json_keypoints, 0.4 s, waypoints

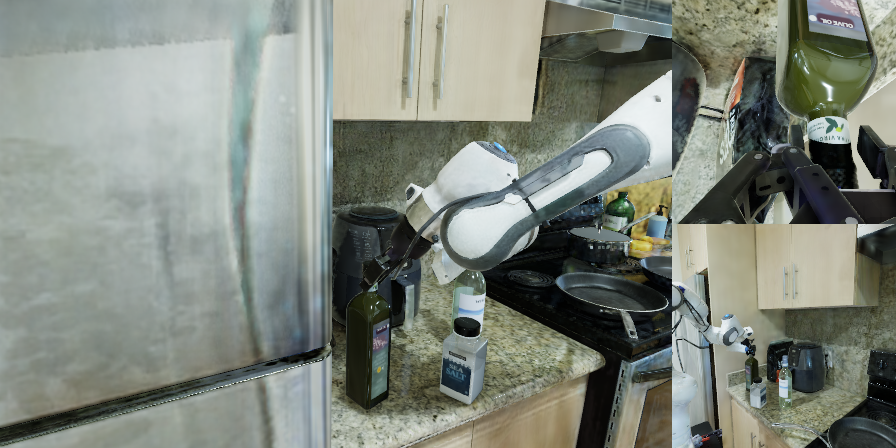R 488 285 269, 53 31 -79, -50 87 0, 45. Camera -171 641 575, 89 -37 -24, -39 -92 0
{"arm": {"points": [424.7, 248.2, 363.5, 504.4, 256.9, 268.4, 472.0, 313.2, 268.6]}}

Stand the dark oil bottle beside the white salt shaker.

{"arm": {"points": [428.8, 252.8, 361.7, 497.6, 281.2, 267.1, 487.6, 298.5, 267.1]}}
